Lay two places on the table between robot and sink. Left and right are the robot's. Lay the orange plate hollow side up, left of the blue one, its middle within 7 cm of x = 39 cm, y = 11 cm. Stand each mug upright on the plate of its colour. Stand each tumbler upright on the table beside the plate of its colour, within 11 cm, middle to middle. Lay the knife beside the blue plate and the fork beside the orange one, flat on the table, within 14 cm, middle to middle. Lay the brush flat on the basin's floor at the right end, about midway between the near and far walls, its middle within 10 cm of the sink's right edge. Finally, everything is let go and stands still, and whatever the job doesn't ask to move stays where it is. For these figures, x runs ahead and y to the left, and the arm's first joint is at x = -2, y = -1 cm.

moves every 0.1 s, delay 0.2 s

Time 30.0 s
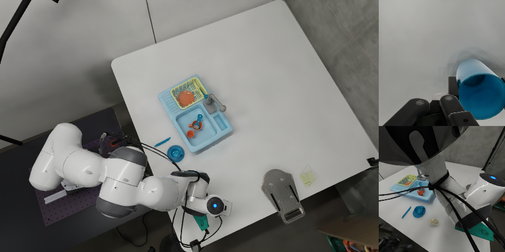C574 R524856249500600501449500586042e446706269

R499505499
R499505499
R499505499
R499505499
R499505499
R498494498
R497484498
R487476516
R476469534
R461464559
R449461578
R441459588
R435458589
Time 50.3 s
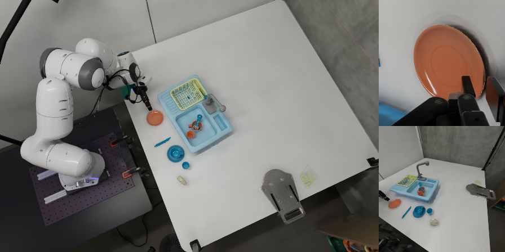C574 R442855381528580446467561572018e399700362

R510416498511533485510
R525423497513537483500
R548448500513537483509
R564473503512536484505
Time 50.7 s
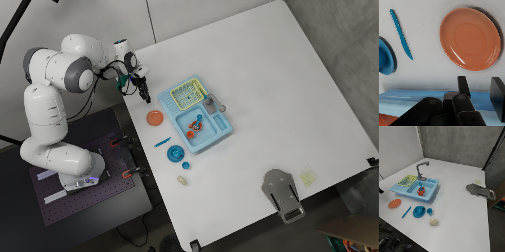C574 R444832385528581448496555583027e396686353

R575493507511535485508
R582505514511534485500
R587513521512533485507
R589517525512533485500
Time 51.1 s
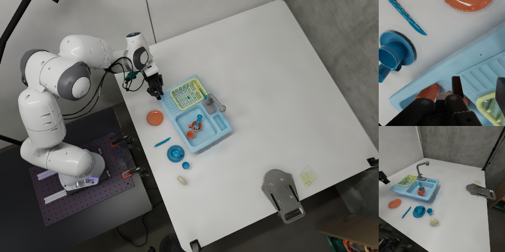C574 R461820385526583451530542586035e397680347

R589519527512532485506
R588520528512531485500
R579519527511527487500
R570519525509524489500
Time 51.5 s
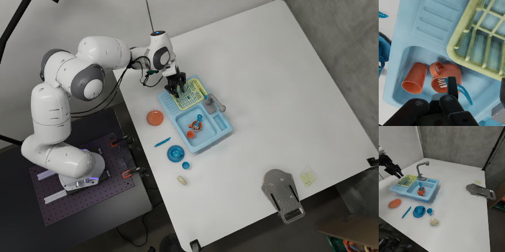C574 R486820388525585453563523574043e406688351

R554517522507519492506
R541516519505515495506
R527514515503511498505
R517512512502508499500
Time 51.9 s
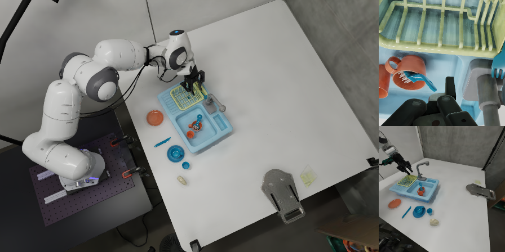C574 R510822392527586457582503557048e415701355

R509510510501506501500
R503509507500504502500
R500509506500503503500
R498508504500503504500
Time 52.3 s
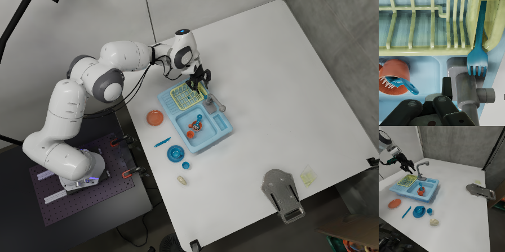C574 R516823394528586457586498552051e418706356

R498508504500503504500
R498508503500503504500
R500507505500502503500
R501505505
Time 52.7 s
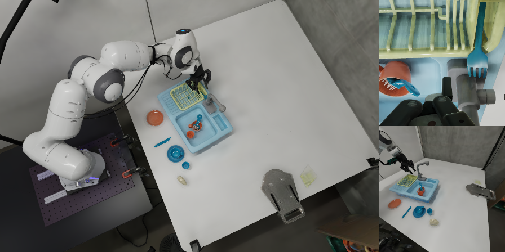C574 R516823395527586457587498550051e418708356

R501502505
R500500504
R499499502
R499498501
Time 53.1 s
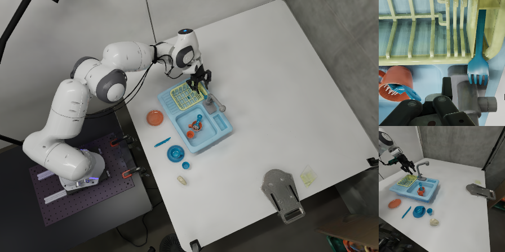C574 R516825395525586456588500548051e419710357

R498499500
R498499499
R498499499
R498499499
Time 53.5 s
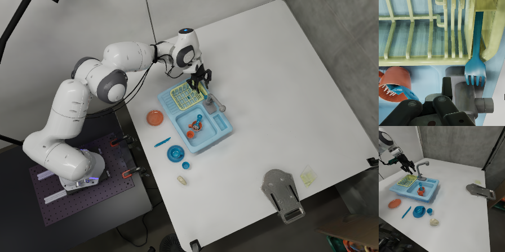C574 R517825396524587456587500549051e420711357

R498499499
R499499499
R499498498
R499498498
R504503494
R510507490500501500500
R513517486
R515527483
R513532486
R513533490
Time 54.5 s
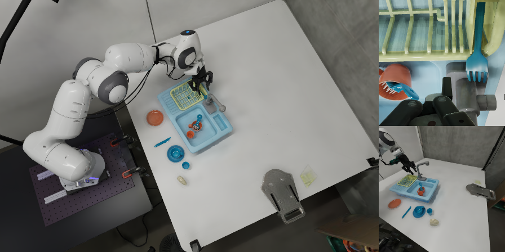C574 R518826393523587456588501548051e421711356

R510527496
R509520500
R508512504
R508508506
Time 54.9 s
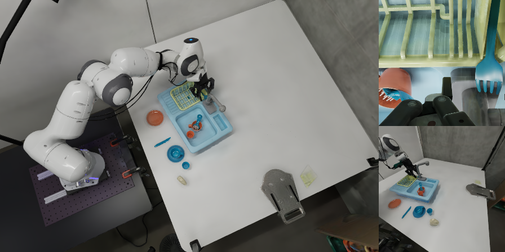C574 R520834388522586455588502547051e423715356

R508506506
R508505506
R507505506502499498460
R507504507502499498460
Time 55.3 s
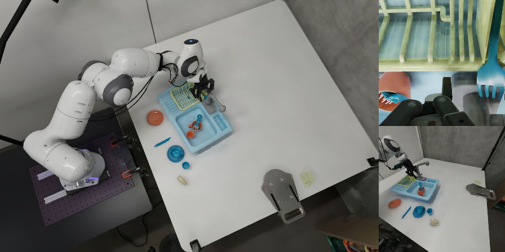C574 R520835387522586455588502547051e424715356

R506504506501499498460
R505503504501500499462
R503503502500500499471
R501504500500500500479
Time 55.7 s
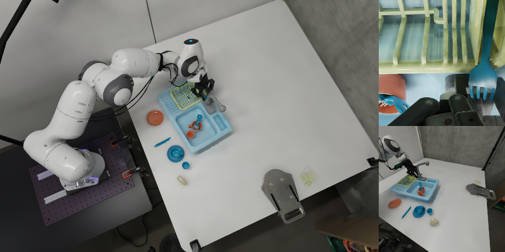C574 R521835389523587456588501548030e424716356

R501504500500500500479
R501504500500500500479
R501504500
R501503500
R500503500
R500503500
R500503500
R500503500
R500503500
R499497499
R497490499
R497477499
R497463499
R491446499500494502490
R484433497500488505490
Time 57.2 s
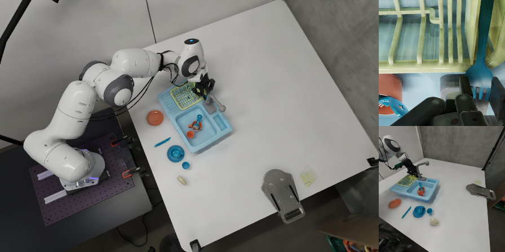C574 R522835389523587457588500548022e424716356

R453442496501479508490
R424458493501473511490
R400475492502467512490
R385485490502464513490
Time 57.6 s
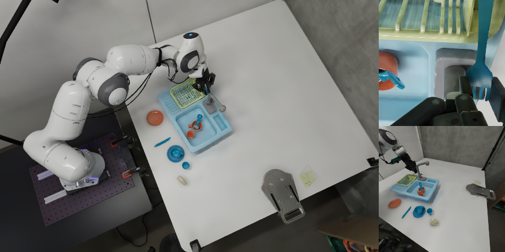C574 R521823392525589462581503559022e421706353

R381487488502463514490
R382486485503463514490
R385484485504463514490
R388484484504462514490
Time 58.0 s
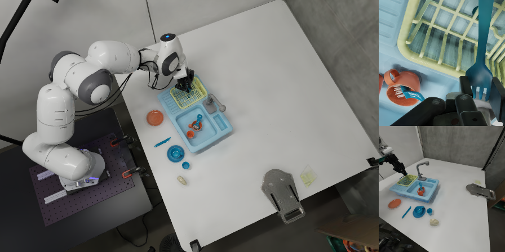C574 R494822395524593472556510582022e411689348

R390487484504461513490
R392491485504460513490
R406511484505458514490
R420529484505457515490
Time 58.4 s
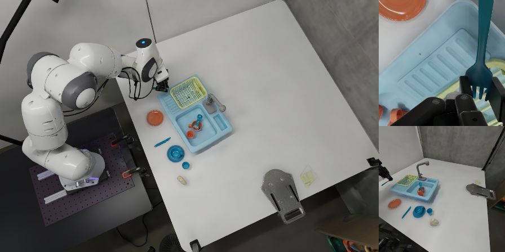C574 R464822397518597484521512597022e404677340

R447551483505459515490
R468566485504462514490
R483568489504468512490
R489566493503473510490
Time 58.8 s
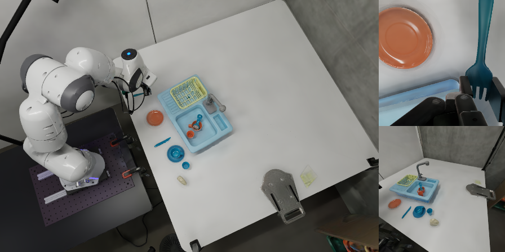C574 R443832395508600494478508597022e404676337

R492554499503479507490
R493542503502484505490
R493530504502489503490
R493521504501493501490
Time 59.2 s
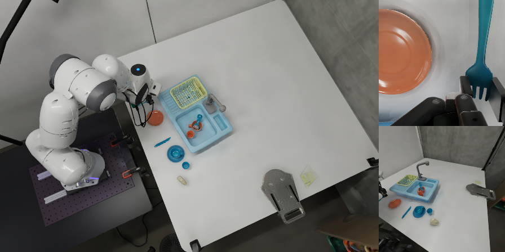C574 R441851392498600497455502589022e416688343

R494514502501495500490
R494509501501496500490
R494505500500496499490
R495503499500496499490
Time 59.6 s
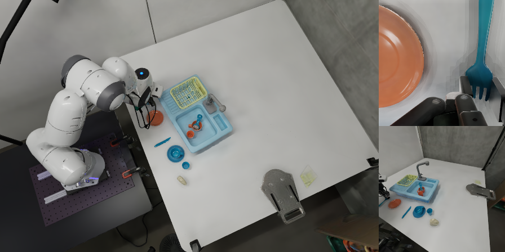C574 R441860393496600498451500587022e421695346

R495500499500496499490
R495498498500496499490
R495497498500496499522
R495497497500496499522
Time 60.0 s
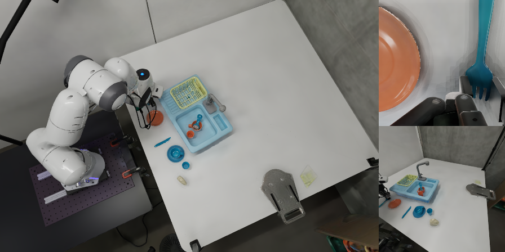C574 R441862393496600498451499587022e422697347

R495497497500496499522
R495497497500496499514
R495496497500498499506
R496496496
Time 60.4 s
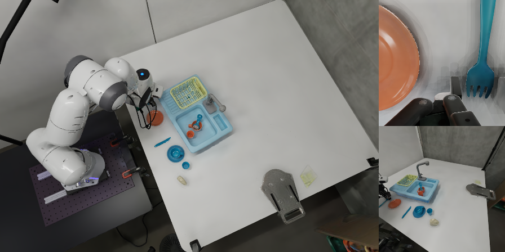C574 R441862394496600498450499586038e422697347

R496497496
R497496496
R498496497
R500496498
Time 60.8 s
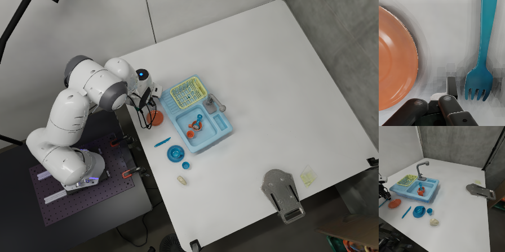C574 R440862393496600499447499585043e422697347

R501495499
R501496499
R500497499
hold
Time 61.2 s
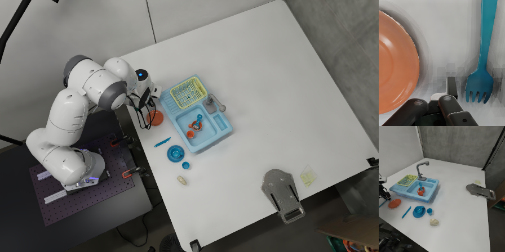C574 R439862393497600499448499585043e421697347

hold
hold
hold
hold
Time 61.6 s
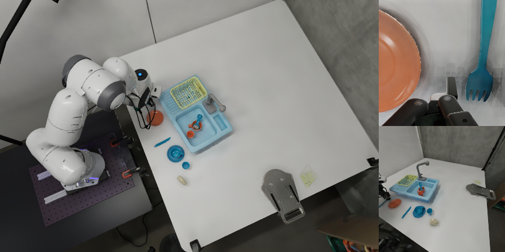C574 R439861393497600499448500585043e420695346

R501485500
R500470500
R500444500
R499422498
R509413486500500501506
R521412472500500501506
R539438452500499501508
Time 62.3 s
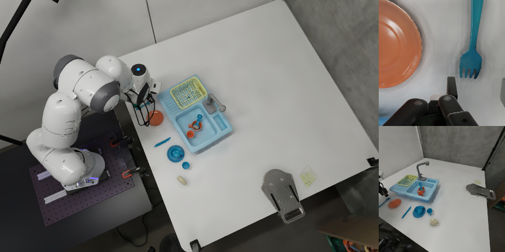C574 R441848395498600499448500586044e417687340

R551464439
R558489433500499502505
R560503435
R562509438
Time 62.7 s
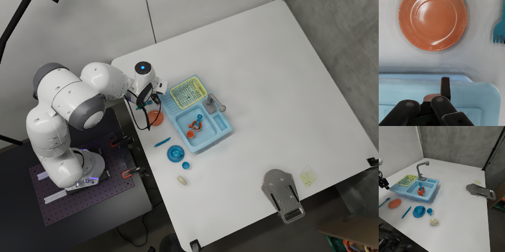C574 R452829385501600499449501586053e413674326

R564511442501498502500
R565512446
R568514450
R563515458502499501500
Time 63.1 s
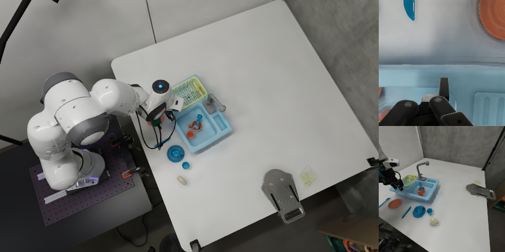C574 R473829361501600498449502586055e419673316

R558515463
R546514474502499502507
R537513482502498503507
R526511491502498503506
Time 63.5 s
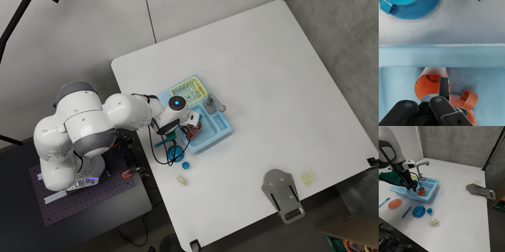C574 R490831345502600499450502586056e426676309

R520510496502498503500
R513508501502499503500
R509507504502499503500
R507507505501499503500
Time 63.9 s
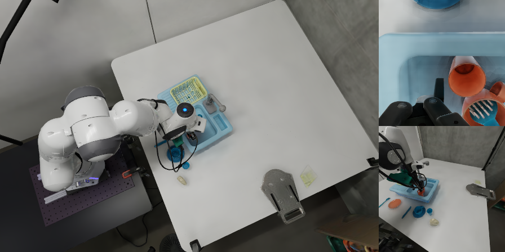C574 R497832339502600499449502586062e429678307

R506506505501499503500
R506506505501499503500
R505506505502499502500
R505506506
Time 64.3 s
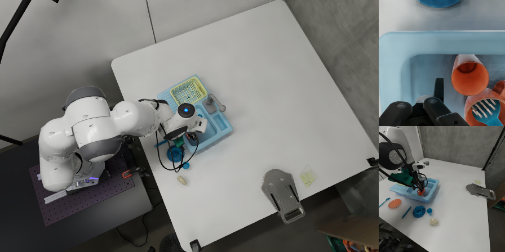C574 R497832339502600499449502586062e430679307

R503505505
R502503503
hold
hold
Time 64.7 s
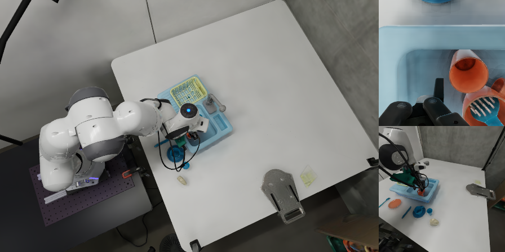C574 R499834341500600500448500586062e431681307

R499498499
R498498499
R498498499
R498498499
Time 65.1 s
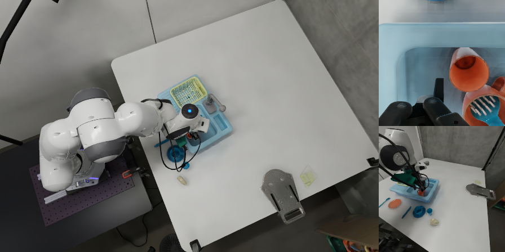C574 R499834341500600501448499586062e432681307

R498498499
R498498499
R498498499
R498498499
R499509499
R500520498
R501530498
R504539498
R508539499
R511535500
R513527501
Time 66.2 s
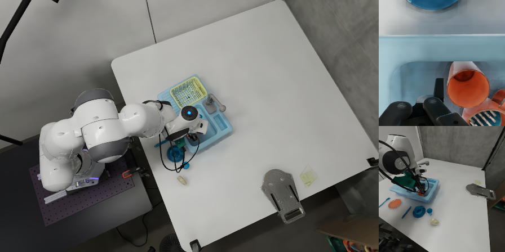C574 R497840340498600501449498586062e435684307

R513520501499498497500
R512514501499498497500
R512510501499498497500
R511508500499498497500
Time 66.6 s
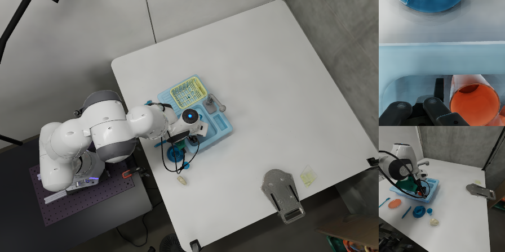C574 R497845340497600501450497586062e438688308

R510508500498498497500
R508507500498498497460
R507506499498498497460
R506505500499499497460
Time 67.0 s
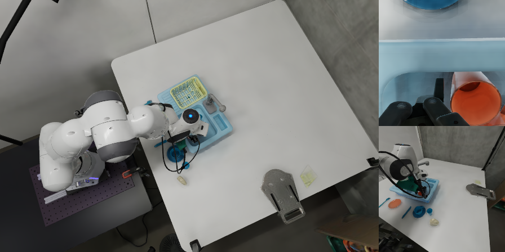C574 R498846340497600502449497586062e439689308

R506505500499500498460
R506505499500500498460
R505505499500500498460
R505505499499500498460
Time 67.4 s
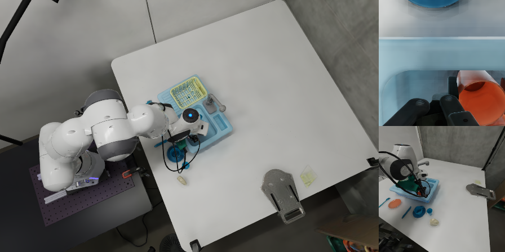C574 R498846340498600501448498586042e439689309

R504505499
R503505500
R502505500
R501504500
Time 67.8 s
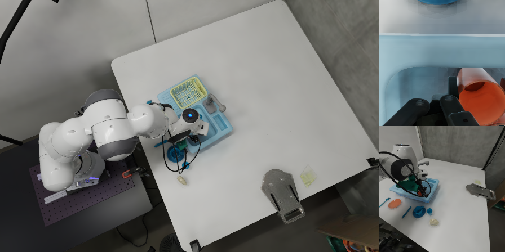C574 R499846340499600500448500585042e439689309

R501504500
R500504500
R500504500
R500504500
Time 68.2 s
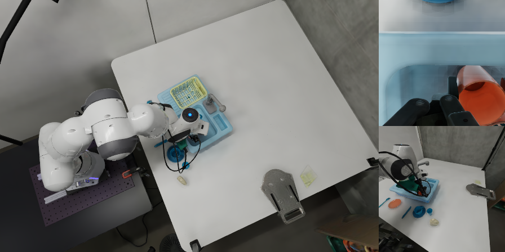C574 R500846340500600500448500585042e438689310

R500504500
R500504500
R500504500
R500504500
R499495499
R498485499
R497467499
R497449499
R494424499
R488405498
R461414503
R434431507501499503490
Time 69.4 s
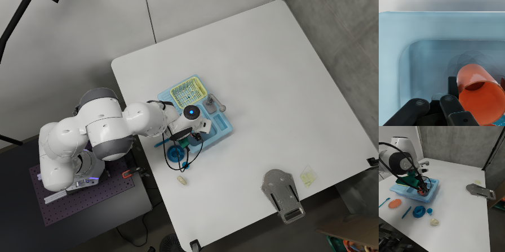C574 R503840340502600500448501585042e436686309

R410467511501499503490
R397494513500499504490
R396514513
R400523514
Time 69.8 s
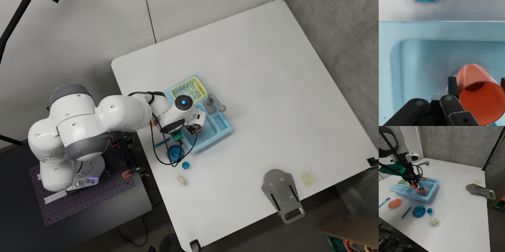C574 R492821345502600500448501585042e421672307

R422535509
R443545503
R468550497
R484553495
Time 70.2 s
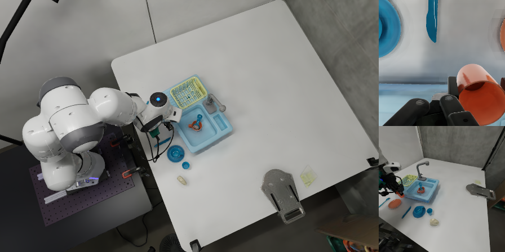C574 R466831351500600500447500585042e418672312

R493546495
R499538497
R502528500
R502521501
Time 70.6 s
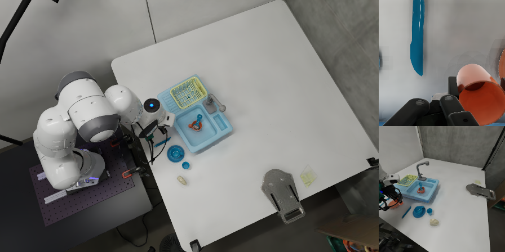C574 R459846350499600500448500585042e425680321

R502514502
R501510501
R501506501
R500503500
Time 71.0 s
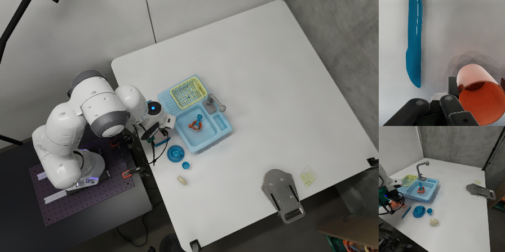C574 R459854350499600500448500585042e430687325

hold
R500498500
R499498500500500500517
R499498500500501500517
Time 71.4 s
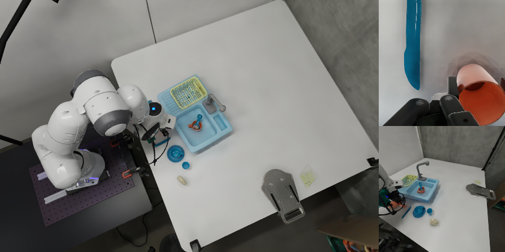C574 R460856350500600500448500585042e431688327

R499498500500501500517
R499498500500500500511
R499497500
R500497500
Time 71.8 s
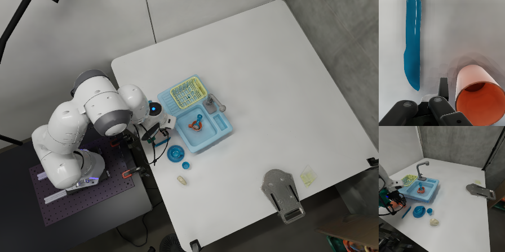C574 R460856350500600500448500585057e431689327

R500497500
R500497499
R500497499
R500497499
R500497499
R499497499
R499497499
R499497499
R498498499
R498498498
R497499498
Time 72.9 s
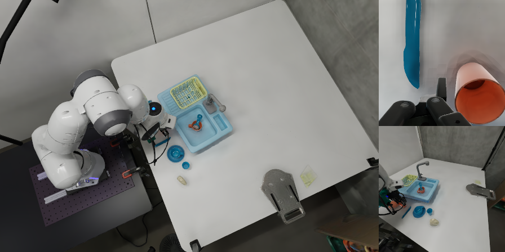C574 R460856351500600500448500585059e431688327

R498499498
hold
hold
hold
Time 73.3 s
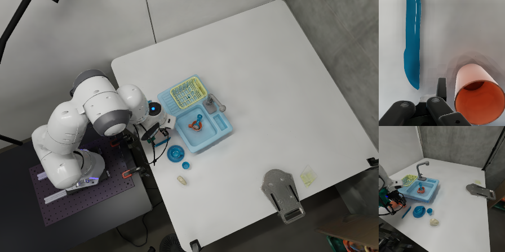C574 R460855350500600500448500585059e431688327

hold
R500487500
R500473500
R500449499500498500500
R500429499500497500500
R519428499501495499508
